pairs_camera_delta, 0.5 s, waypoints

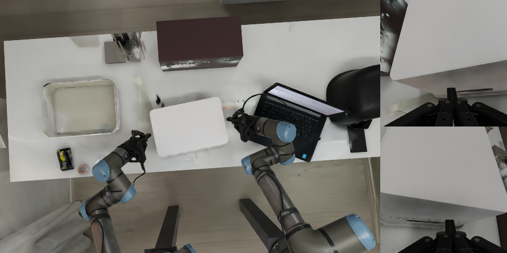R 182 -34 1418, -65 -19 74, -19 -90 -39, 0. L -193 42 1416, 51 -43 75, 19 90 39, 0. Camera 1552, 0 -4 -100

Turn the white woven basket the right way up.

R: position x=-3 y=+1 z=+13 rotation rx=-0.1 ry=+0.1 rz=+0.0 grip=+1 | L: position x=+5 y=+1 z=+13 rotation rx=-0.3 ry=+0.1 rz=+0.1
